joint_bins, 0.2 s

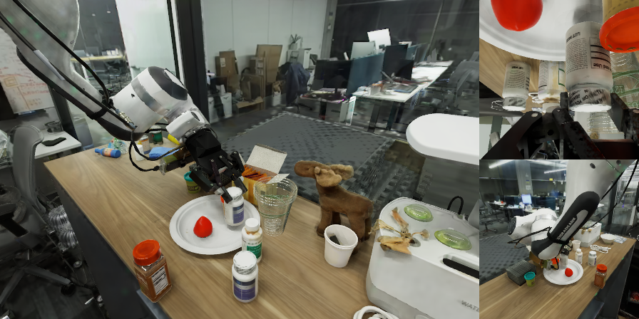R joints 28 41 -16 -96 -42 111 128, 634 -20 103, -3 -77 -64, 100 -3 -1, 40. Camera 304 -346 423, 65 61 -45, 68 -74 -2

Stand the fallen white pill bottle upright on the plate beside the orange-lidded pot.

130 120 125 108 106 150 130 1
